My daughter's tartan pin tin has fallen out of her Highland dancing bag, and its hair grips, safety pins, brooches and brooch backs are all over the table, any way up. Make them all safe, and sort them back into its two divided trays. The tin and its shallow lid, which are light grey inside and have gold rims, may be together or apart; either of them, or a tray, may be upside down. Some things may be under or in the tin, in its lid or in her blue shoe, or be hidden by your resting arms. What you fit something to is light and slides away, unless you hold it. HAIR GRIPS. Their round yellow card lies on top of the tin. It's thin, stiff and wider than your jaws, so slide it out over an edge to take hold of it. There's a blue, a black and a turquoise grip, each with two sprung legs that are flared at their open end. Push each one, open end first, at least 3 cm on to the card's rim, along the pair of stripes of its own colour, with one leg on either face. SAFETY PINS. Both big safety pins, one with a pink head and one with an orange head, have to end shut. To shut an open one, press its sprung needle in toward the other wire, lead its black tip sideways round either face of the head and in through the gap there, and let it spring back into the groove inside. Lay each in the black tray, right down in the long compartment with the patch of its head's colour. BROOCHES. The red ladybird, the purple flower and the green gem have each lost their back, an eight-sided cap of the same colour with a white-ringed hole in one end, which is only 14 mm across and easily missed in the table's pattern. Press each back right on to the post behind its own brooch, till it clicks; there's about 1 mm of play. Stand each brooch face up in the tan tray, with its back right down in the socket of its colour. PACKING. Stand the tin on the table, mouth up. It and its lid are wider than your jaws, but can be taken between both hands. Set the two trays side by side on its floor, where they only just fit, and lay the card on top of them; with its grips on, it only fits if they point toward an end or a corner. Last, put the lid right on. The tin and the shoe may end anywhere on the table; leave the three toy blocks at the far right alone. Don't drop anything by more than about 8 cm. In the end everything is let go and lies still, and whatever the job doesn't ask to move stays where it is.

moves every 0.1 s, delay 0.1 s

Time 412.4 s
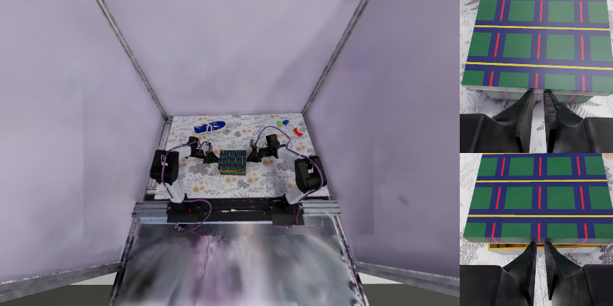C560 R524718363408540502505508600010 L480723366596527494496490401010

R494506507503497502500 L504503501498501491500
R494503507504497502500 L504501500499502491500
R494501507505497502500 L504498502499502492500
R493498507505497503500 L504496501500502492500
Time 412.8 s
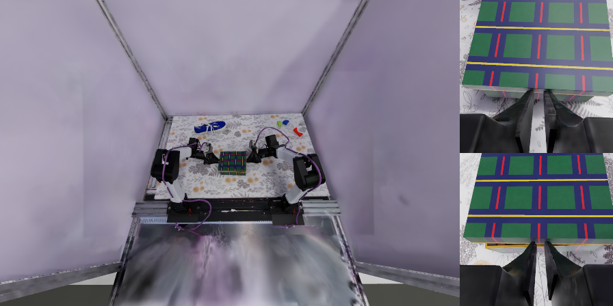C560 R524720363409541501505510599010 L480725366596526494497489401010

R493498507505497503500 L504494501500502492500
R493497507505497503500 L503494501500502492500
R493497507505497503500 L503494500499502492500
R493497507505497503500 L504494500499502493500
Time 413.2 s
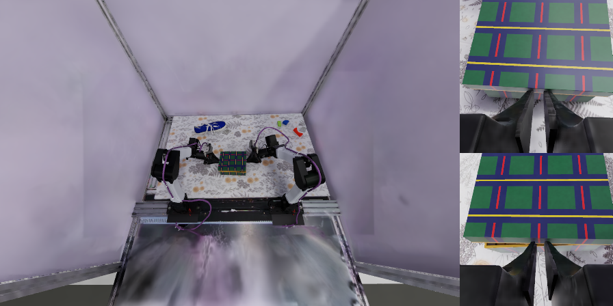C560 R524720363409541501505510599010 L480725366597526494497490401010

R493497507505497503500 L504495500499502493500
R493497507505497503500 L504495500499502493500
R493497507505497503500 L504495500499502493500
R493497506505497503500 L504495500499502493500
R493497506505497503500 L503495500499502493500
R493497506505497503500 L503495500499502493500
R495497506505497503500 L505495497499502493500
R497497505506497503500 L507495495500502494500
R497497505505497503500 L507495494500502494500
R498497504505496504500 L508493493500501494500
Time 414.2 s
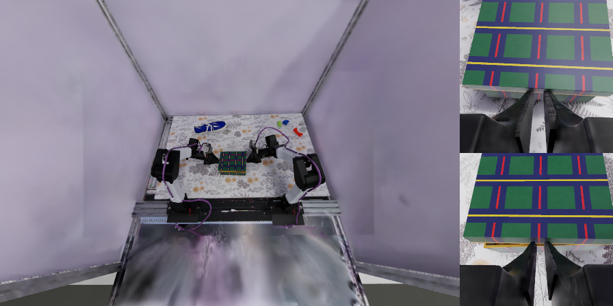C560 R524721363409541501505509599010 L480725366597525495497490401010

R500497502505496504500 L509490494501501495500
R501497501505495504500 L510490492502501495500
R501497500504495505500 L510489494503501496500
R499496500503496505500 L509490496503501496500
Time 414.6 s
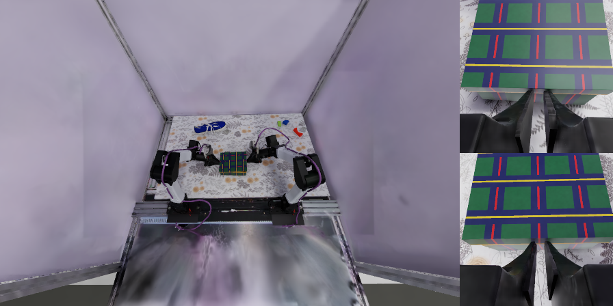C560 R525721363409541501504506600010 L481725364597524496498489401010

R497495501503496505500 L507491499502501497500
R496494502502497506500 L506492501502502497500
R496494502502497506500 L506493502502502498500
R496494503502497506500 L505493502503502498500
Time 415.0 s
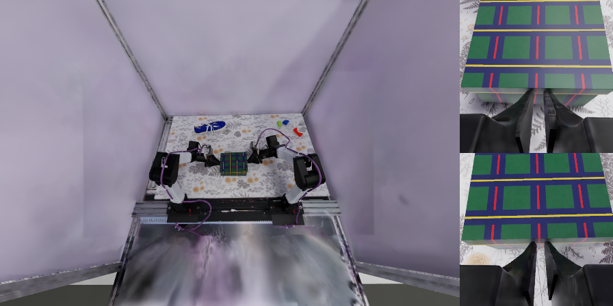C560 R525721363409542500503506600010 L482725363597523497499489401010

R496494502502497506500 L505493502503502498500
R496493502502497506500 L505493502503502498500
R496494502502497506500 L505493502503502498500
R496494502502497505500 L505493502503502498500
R496494502502497505500 L505493502503502498500
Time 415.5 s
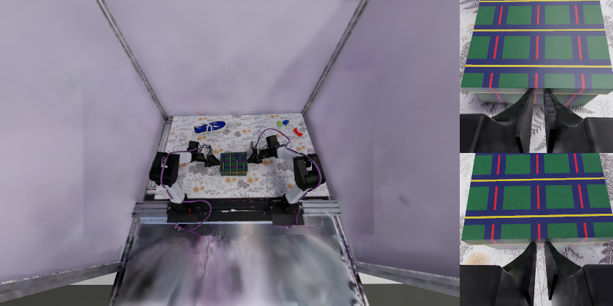C560 R525721363409542500502505600010 L482725363597523497499489401010

R496494502502497505500 L505493502503502498500
R496494502501497505500 L505493502503502498500
R496494502501497505500 L505493502503502498500
R496494502501498505500 L505493502503502498500
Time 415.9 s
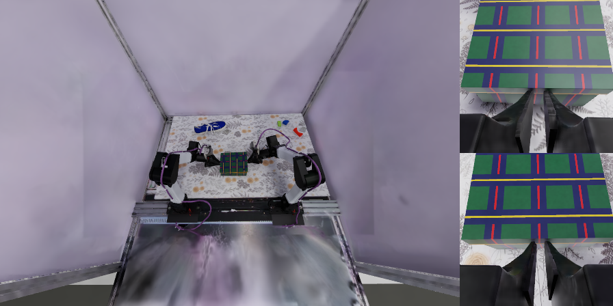C560 R526722363409541500502505600010 L482725363597523497499489401010

R495493503501498504500 L505493502503502498500
R495493503501498504500 L505493502503502498500
R495493503501498504500 L505493502503502498500
R496495501503498505500 L506494501504502498500
R496497500504499506500 L506495500506503499500
R496498499506499507500 L506496500507503500500
R497500497507499507500 L506497499509503501500
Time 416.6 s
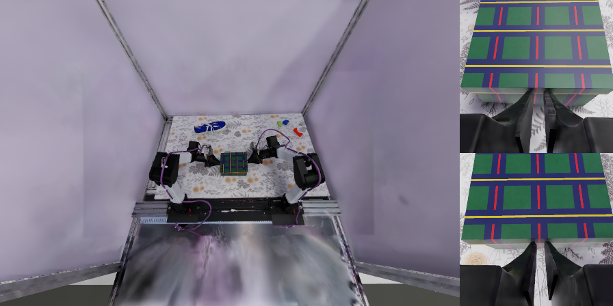C560 R526723362409540500502504600010 L482724363597523497499490401010

R496497498507499508500 L506498499509503501500
R495494499508499508500 L505499499509502502500
R495493499507498509500 L505501499508502502500
R495492500507498509500 L505504499507502503500
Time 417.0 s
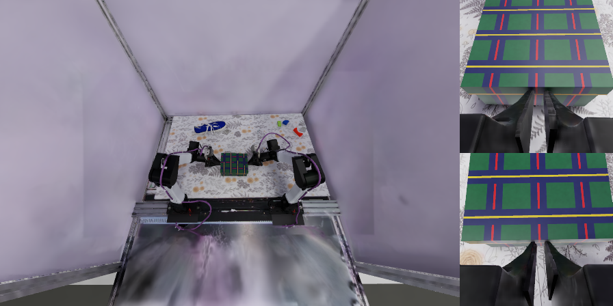C560 R526727361408539503503499600010 L483724362597524497498495400010

R495491500506498509500 L505505500507502503500
R495492500506498509500 L504506500507501504500
R495494500506497509500 L505507499507501504500
R495495499505497509500 L505507499506501504500
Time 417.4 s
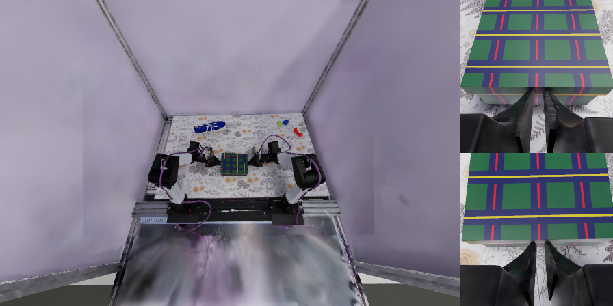C560 R527728361407536504503496600010 L483724362597526497498498400010

R495495500504497508500 L505506500505501503500
R495495500503498506500 L505505500504502502500
R495495500502498505500 L504503500504502501500
R495495500502498504500 L505502500504502501500
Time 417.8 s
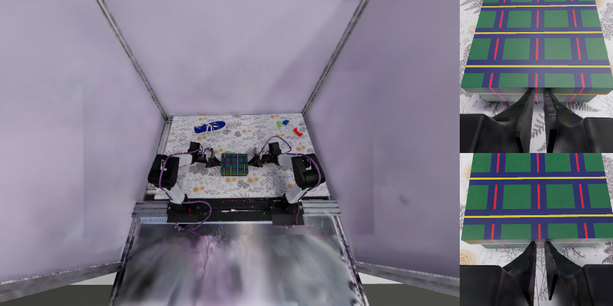C560 R527728361406533505503493600010 L483725362596529498498499400010

R495495500502498504500 L505502500504502500500
R495495499502498504500 L505501499504502500500
R495495499502498504500 L505500500504502500500
R495495499501498504500 L505500500504503500500
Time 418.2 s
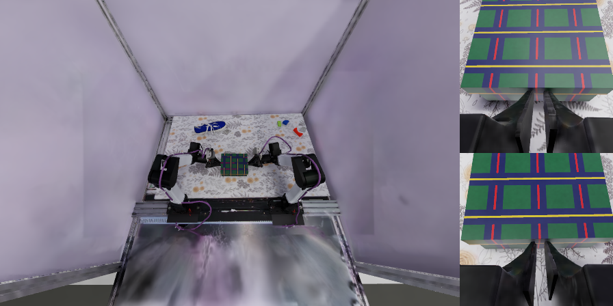C560 R527728362405532505503493600010 L483726362596529499499500400010

R495495499501498504500 L505499500503503500500
R495495499501497504500 L505499500503503500500
R495495499501497503500 L505499500503502500500
R495495499501498503500 L505499500503502499500
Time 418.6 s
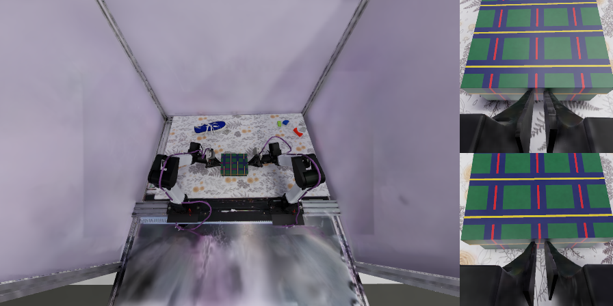C560 R527728362405532505503492600010 L483726362596530499498501400010

R495495499501498503500 L505499500502502499500
R499497501498498502500 L501502502500499501500
R504500504495499500500 L497506504497497503500
R506500503495499500500 L495506504497497503500
R508500503496499500500 L492505504498497503500
R515497502 L485503504498497503500
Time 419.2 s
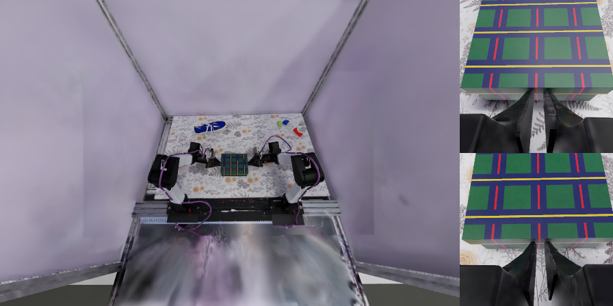C560 R527728361405532503501496600010 L483726362595530499499500400010

R522495504 L478500504498497503500
R531489504499502498500 L469491505499497502500
R538485504498503497500 L463482508500497502500
R541481501498503496500 L460476505500498502500
